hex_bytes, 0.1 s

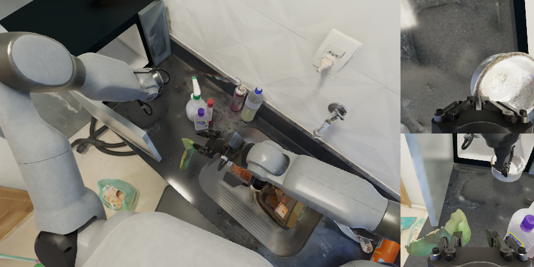R -17 757 280, -63 65 42, 51 -6 86, 42. L -196 839 541, -8 88 46, -52 -44 74, 9. Camera 935, 0 93 37, 100 0 0

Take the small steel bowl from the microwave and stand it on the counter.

8008008008008008008857CC7D380883F7D2885FFF
